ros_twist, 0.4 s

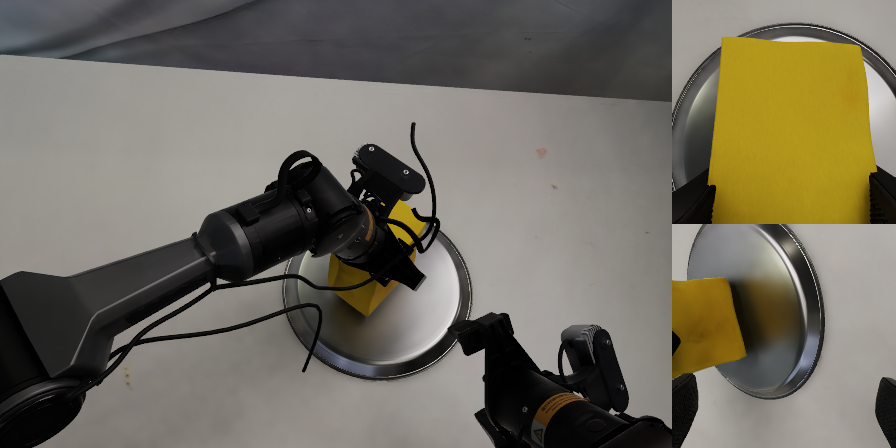R 200 -185 135, 54 31 -78, -68 -38 -63, 95. L 352 -75 124, 35 -26 -90, -63 -78 -1, 55. Camera 9 -47 734, 52 3 -85, 6 -100 0

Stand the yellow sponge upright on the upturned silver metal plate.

right_twist: {linear: {x: 0.000, y: 0.000, z: 0.000}, angular: {x: 0.00, y: 0.00, z: 0.00}}
right_gripper: {position: 0.096}
left_twist: {linear: {x: -0.001, y: 0.002, z: -0.003}, angular: {x: 0.00, y: -0.01, z: 0.00}}
left_gripper: {position: 0.050}
